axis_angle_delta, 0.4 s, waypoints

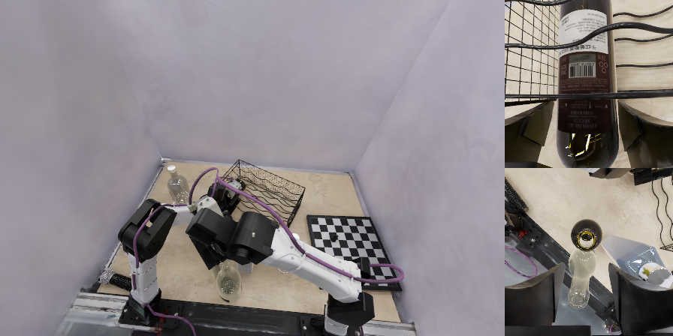R 135 70 303, 43 42 -80, 71 -71 1, 63. L 461 129 50, 78 -20 -59, -43 -86 -28, 85. Camera -94 -27 873, 70 3 -72, 8 -100 3

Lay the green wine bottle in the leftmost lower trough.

right position: 0.0 0.0 0.0; rotation: -0.26 -0.82 -0.50 0.1; gripper: 6.4
left position: -0.8 0.3 -2.1; rotation: 0.39 0.92 0.02 3.4; gripper: 8.5
